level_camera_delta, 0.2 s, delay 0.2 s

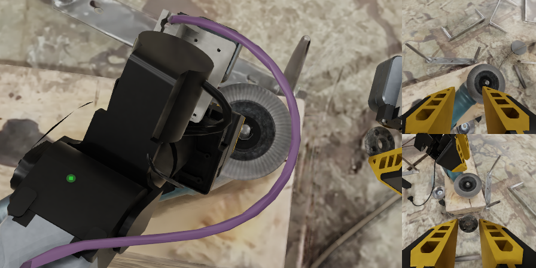R 153 795 237, -70 69 20, 28 1 96, 29. L -12 815 274, 29 79 54, 90 -4 -43, 41. Camera 1091, -1 96 29, 100 1 0

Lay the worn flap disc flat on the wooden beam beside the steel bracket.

R499503499499500500471 L496504507498481503495
